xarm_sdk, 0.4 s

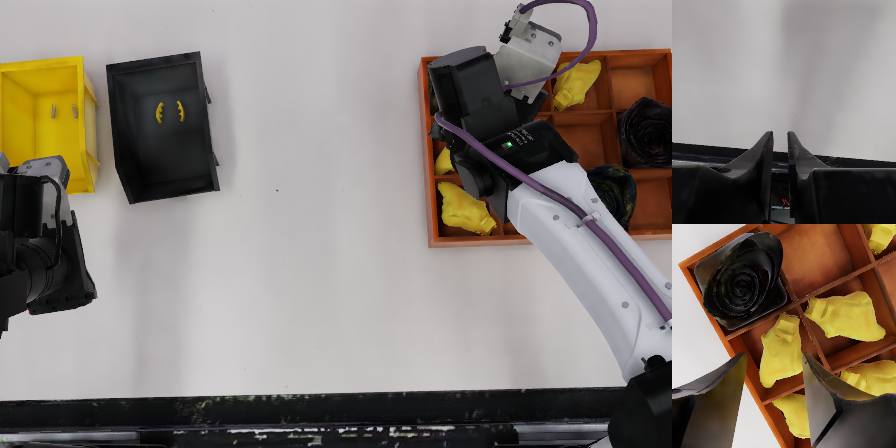R 433 -182 106, 61 -25 -75, -42 -90 -5, 47. L 228 289 125, 27 4 -96, 16 -99 0, 12. Camera 155 -8 863, 19 0 -98, 0 -100 0
right.set_servo_cartesian([432.7, -182.2, 106.2, -176.4, -41.0, -27.5])
right.set_gripper_position(463)
left.set_servo_cartesian([228.4, 288.9, 124.8, 179.9, -15.6, 9.1])
left.set_gripper_position(114)

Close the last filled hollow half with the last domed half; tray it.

right.set_servo_cartesian([432.6, -180.8, 117.9, -174.5, -42.0, -28.7])
right.set_gripper_position(458)
left.set_servo_cartesian([228.3, 288.9, 124.7, 179.9, -15.6, 9.1])
left.set_gripper_position(106)
